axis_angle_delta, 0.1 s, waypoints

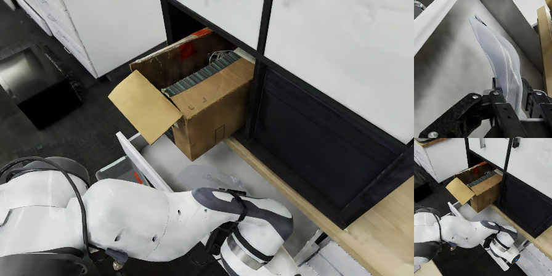R 615 -214 -16, 26 85 -46, 69 17 70, 26. Camera 357 -456 815, 37 43 -82, 73 -68 -3

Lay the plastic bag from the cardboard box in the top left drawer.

position: 1.7 0.1 -3.3; rotation: 0.48 0.45 -0.75 4.0; gripper: 0.0
